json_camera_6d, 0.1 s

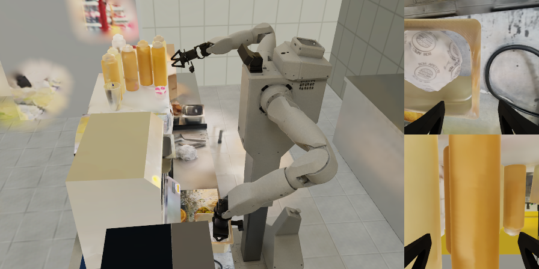R -175 -439 2146, -94 33 11, 10 56 -82, 89. L 74 459 1631, -10 73 67, -2 68 -74, 55. Camera 1467, 0 -83 -56
{"right": {"position": [-0.175, -0.439, 2.146], "rotation": [0.338, 0.761, 0.554, 0.099, 0.556, -0.825], "gripper": 0.089}, "left": {"position": [0.074, 0.459, 1.631], "rotation": [0.995, 0.089, 0.052, -0.022, 0.676, -0.736], "gripper": 0.055}}

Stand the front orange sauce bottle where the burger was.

{"right": {"position": [-0.205, -0.436, 2.144], "rotation": [0.342, 0.753, 0.562, 0.100, 0.566, -0.819], "gripper": 0.090}, "left": {"position": [0.074, 0.459, 1.631], "rotation": [0.995, 0.089, 0.053, -0.022, 0.677, -0.736], "gripper": 0.057}}
